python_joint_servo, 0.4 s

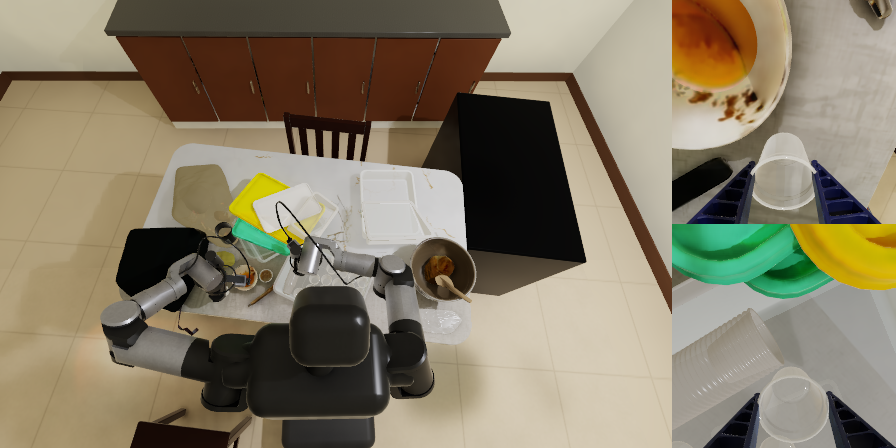R joints -72 -18 65 -85 -54 82 -53, 368 64 41, 20 16 -97, 67 -75 1, 46. L joints -44 93 -65 -113 79 58 139, 273 394 39, -1 0 -100, -100 -4 1, 40. Camera 5 -23 1271, 41 -3 -91, -2 -100 2
right.servo_j([-1.253, -0.311, 1.131, -1.485, -0.941, 1.433, -0.919])
right.gripper.move(0.046)
left.servo_j([-0.765, 1.624, -1.143, -1.972, 1.372, 1.008, 2.425])
left.gripper.move(0.040)

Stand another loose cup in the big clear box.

right.servo_j([-1.338, -0.349, 1.047, -1.578, -1.025, 1.553, -0.883])
left.servo_j([-0.849, 1.780, -1.059, -2.078, 1.537, 1.107, 2.471])
left.gripper.move(0.038)
